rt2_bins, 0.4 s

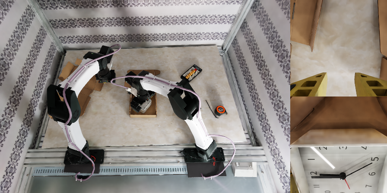R 291 -1 33, 0 -1 -100, 78 -63 0, 92. L 382 189 136, 22 1 -98, 0 -100 -1, 30. Camera -169 -28 936, 49 2 -87, -1 -100 -2

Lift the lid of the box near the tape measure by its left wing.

0 128 128 143 128 128 128 0 128 128 128 128 128 128 173
